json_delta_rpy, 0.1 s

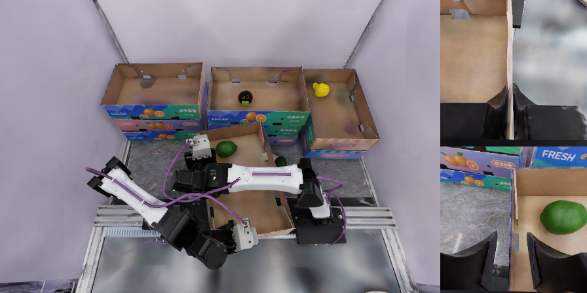R 171 142 245, 91 15 -40, 16 -99 -1, 46. L -100 11 232, 13 -82 -56, -99 -15 -1, 3. Camera -180 47 955, 49 3 -87, -1 -100 -5

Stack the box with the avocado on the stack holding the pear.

{"left": {"grip": 0.00}}
